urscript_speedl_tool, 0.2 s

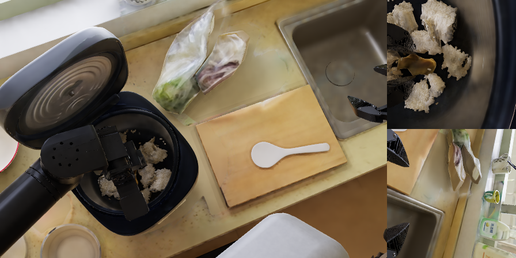R 375 871 394, -57 57 59, 70 -3 71, 92. L -160 999 217, -3 100 7, -92 0 -38, 39. Camera 1060, 0 95 31, 100 0 0

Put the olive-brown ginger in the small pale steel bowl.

speedl(in_tool([0.000, 0.000, 0.000, 0.00, 0.00, 0.00]), a=5) # right
rq_move(0) # right
speedl(in_tool([-0.009, 0.005, -0.001, -0.01, -0.02, -0.02]), a=5) # left
rq_move(255) # left
